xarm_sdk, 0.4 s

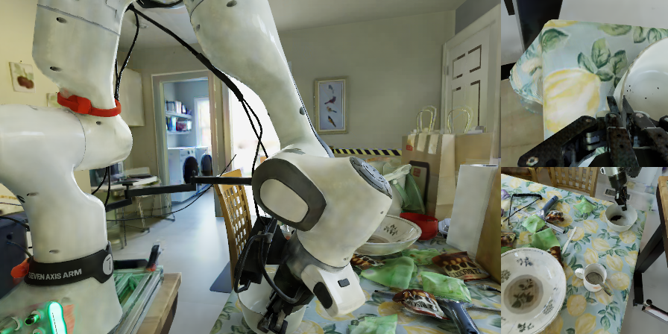R 332 -18 45, -39 40 -83, 33 90 28, 7. Camera 290 -489 380, 6 99 -10, 100 -6 -4
arm.set_servo_cartesian([332.3, -17.6, 45.1, 161.4, -29.2, 169.0])
arm.set_gripper_position(71)

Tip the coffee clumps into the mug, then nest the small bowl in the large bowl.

arm.set_servo_cartesian([330.3, -17.4, 46.2, 161.4, -28.9, 168.8])
arm.set_gripper_position(0)
